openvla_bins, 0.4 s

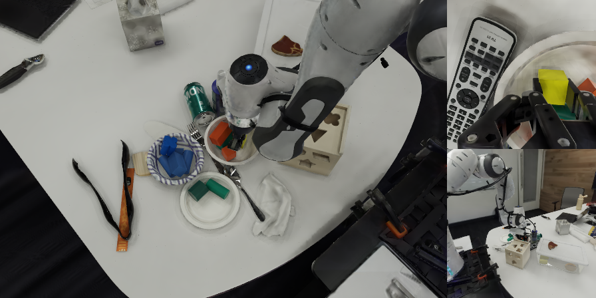R 45 -28 1006, 0 35 94, -36 87 -32, 30. Camera 918, 0 -45 -89

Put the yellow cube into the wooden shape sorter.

136 112 84 126 129 127 0
